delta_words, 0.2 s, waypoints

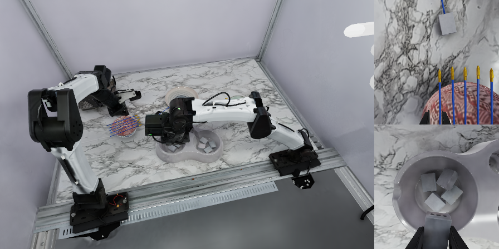R -52 663 425, -13 93 33, 99 9 14, 25. L -272 672 575, 31 93 20, 44 5 -90, 12. Camera 768, 0 80 60, 100 0 0

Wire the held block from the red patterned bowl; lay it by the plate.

R left 2 down 5 tipaway 0 close 16 L tipaway 0 close 1
